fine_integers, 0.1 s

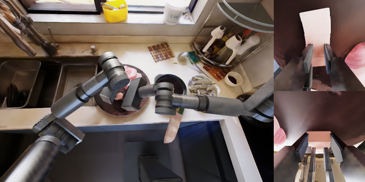R 476 213 54, 20 55 -81, -94 34 -1, 33. L 487 248 64, 3 4 -100, 91 -41 1, 17. Camera 249 172 654, 40 -6 -92, -4 -100 5
47591,21326,5398,-14849,21165,4739,3280,48715,24783,6378,-26210,-16928,-762,1689

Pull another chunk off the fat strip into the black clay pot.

47614,21338,5464,-14839,21090,4722,3025,48715,24785,6377,-26210,-16928,-762,1611
